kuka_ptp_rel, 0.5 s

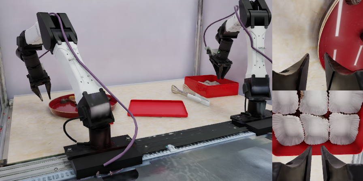R joints -22 106 83 -47 -6 -16, 368 -451 101, 35 -3 -94, -10 -99 -1, 17. L joints 18 134 118 -63 18 17, 458 420 64, 26 -23 -94, -2 -97 23, 28. Camera -646 478 367, 89 -39 -26, -40 -92 0

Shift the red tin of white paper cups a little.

R: GRIP(17.0)
L: PTP_REL {A1 -0.07, A2 -0.07, A3 -0.47, A4 0.48, A5 -0.15, A6 -0.13}
L: GRIP(28.5)
